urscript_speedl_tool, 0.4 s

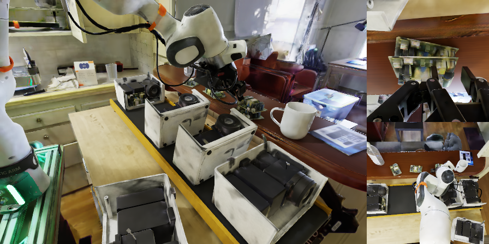R 211 270 701, 51 81 27, -47 0 88, 37. Camera 496, 2 49 87, 100 -3 0

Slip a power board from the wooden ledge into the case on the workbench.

speedl(in_tool([0.001, 0.000, 0.003, 0.00, 0.00, 0.00]), a=5)
rq_move(149)
